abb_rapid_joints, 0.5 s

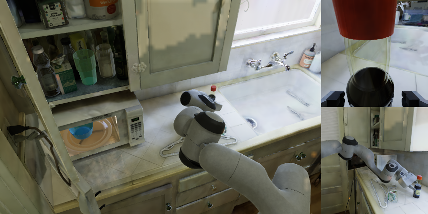R joints 25 76 -63 -96 4 162 128, 637 -392 82, 6 -85 -53, -100 -7 0, 64. Camera -38 544 1033, 57 -47 -67, -63 -77 0
MoveAbsJ [24.6,75.9,-62.7,-96.5,4.4,161.8,128.2], vmax, fine, tool0;
g_MoveTo 64.2;

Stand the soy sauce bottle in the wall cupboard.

MoveAbsJ [23.1,76.7,-62.3,-94.9,4.5,162.1,128.2], vmax, fine, tool0;
g_MoveTo 47.2;
